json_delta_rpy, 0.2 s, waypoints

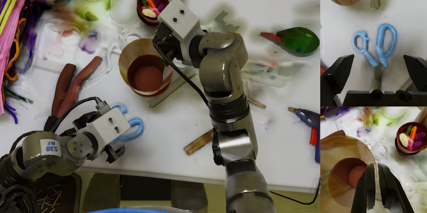R 350 -37 140, 33 61 -72, 78 -61 -16, 6. L 177 67 55, 27 -37 -89, -83 -56 -2, 79. Camera 147 -2 704, 13 -6 -99, -1 -100 6

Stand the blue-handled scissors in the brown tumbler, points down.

{"right": {"position": {"x": -1.0, "y": 2.1, "z": -4.1}, "rotation": {"roll": -0.2, "pitch": 0.3, "yaw": -0.4}, "grip": 0.00}, "left": {"position": {"x": 0.2, "y": -0.2, "z": -0.5}, "rotation": {"roll": 0.4, "pitch": 0.1, "yaw": 0.1}, "grip": 0.96}}
